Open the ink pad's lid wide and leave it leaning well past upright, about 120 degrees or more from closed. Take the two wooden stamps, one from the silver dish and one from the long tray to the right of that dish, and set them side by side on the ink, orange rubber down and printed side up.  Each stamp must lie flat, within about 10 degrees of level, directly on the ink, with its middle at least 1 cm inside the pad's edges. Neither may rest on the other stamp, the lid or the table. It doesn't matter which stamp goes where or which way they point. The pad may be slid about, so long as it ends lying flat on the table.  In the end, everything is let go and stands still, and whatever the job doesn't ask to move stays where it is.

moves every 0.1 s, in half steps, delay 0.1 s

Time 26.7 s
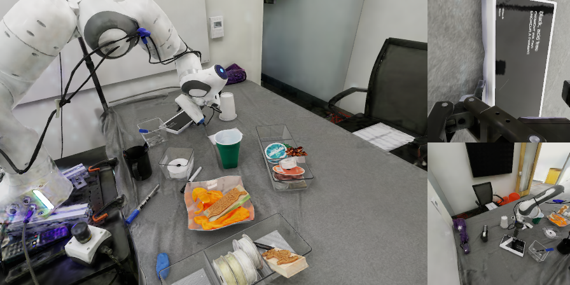C534 R452641509444574537438433540084e431517412

R488482500
R488482498
R490482497
R490482497
R489484495
R493486495
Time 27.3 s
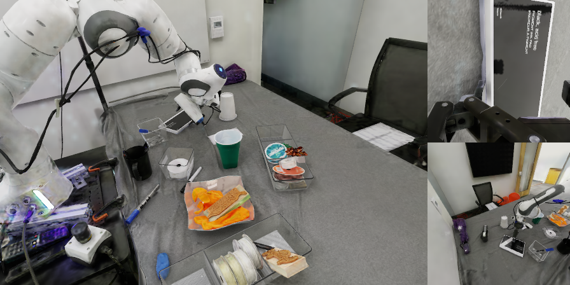C534 R451640510444574537438433541084e431516412

R495490495
R499494496
R501498496
hold
hold
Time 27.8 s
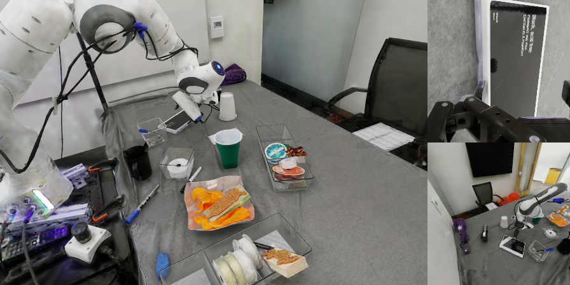C534 R450638509444575536438434542084e430514411

hold
R501502506
R499502506
R501502506
R501504504
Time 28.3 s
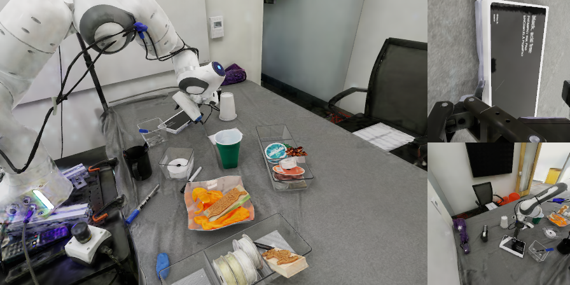C534 R450638509444575536439433542084e430514411

R502504502
R502504502
R508504499507498507500
R515502494510498513500
R516500488515500520500
R514494486518498526500
R511500490515498522500
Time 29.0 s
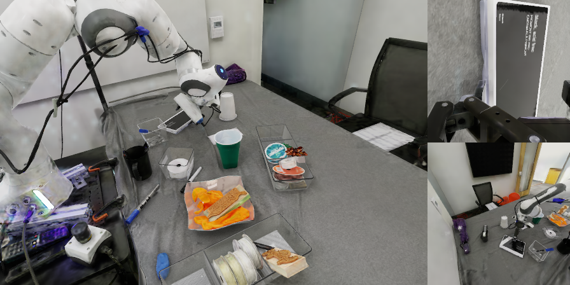C534 R451638508442571539441430540084e431516409

R506506497510498515500
R499510504505496509500
R493508509503496508500
R491502509503494506500
R493504505503494506500
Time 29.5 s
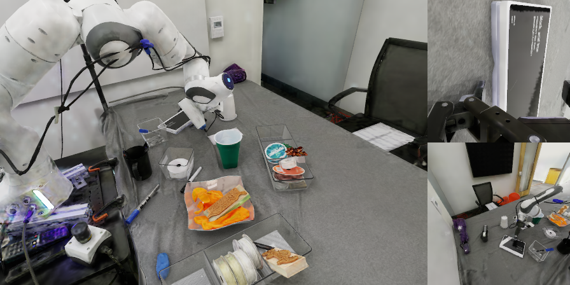C534 R453640507438566543446425538084e434520406

R491502505501494506500
R489500506501496504500
R487500506501496504500
R487500506501496504500
R487500506
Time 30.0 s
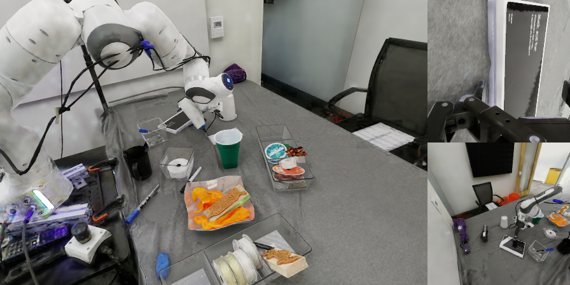C534 R452640508438565544446424537084e435521406

R487500506
R485498508
R485496508
R485494508
R485494506
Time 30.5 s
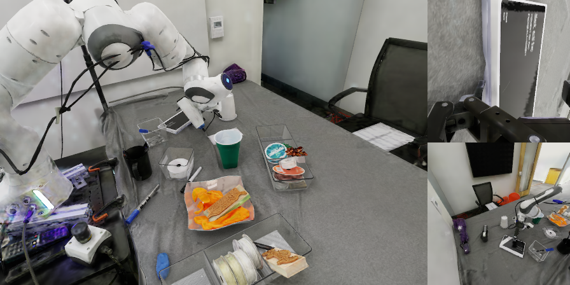C534 R450639509437565544447424536084e435521407

R484492504
R484490504
R484488504
R484488504
R484486504
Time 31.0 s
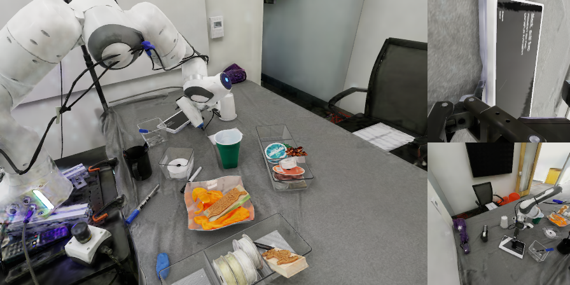C534 R449639510437564544447423535084e434521407

R484484502
R484482502
R484480502
R484478502
R484476500
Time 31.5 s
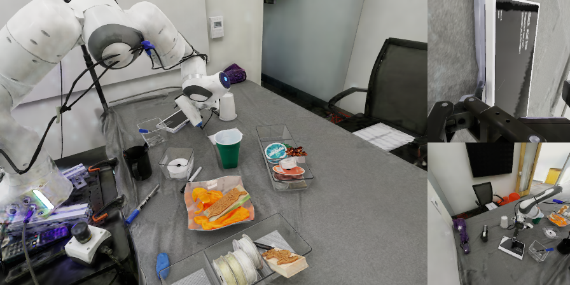C534 R447637512436563544447422534084e434521407

R488480498494500499500
R489484495494500499500
R493488495494500499500
R493490495494500499500
R493492495494500499500
